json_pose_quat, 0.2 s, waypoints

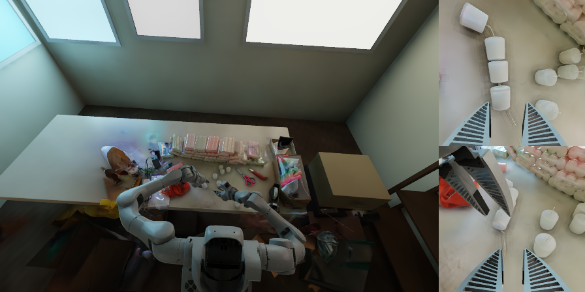R 484 43 62, 46 53 -71, 76 -66 0, 32. L 523 141 68, 29 -26 -92, 43 -83 37, 53. Camera -114 29 1327, 63 1 -78, 6 -100 3
{"right": {"position": [0.484, 0.043, 0.062], "rotation": [0.157, -0.842, -0.384, -0.345], "gripper": 0.032}, "left": {"position": [0.523, 0.141, 0.068], "rotation": [0.164, 0.949, 0.246, 0.108], "gripper": 0.053}}

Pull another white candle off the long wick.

{"right": {"position": [0.486, 0.049, 0.061], "rotation": [0.156, -0.841, -0.385, -0.347], "gripper": 0.034}, "left": {"position": [0.523, 0.145, 0.067], "rotation": [0.160, 0.950, 0.251, 0.096], "gripper": 0.054}}
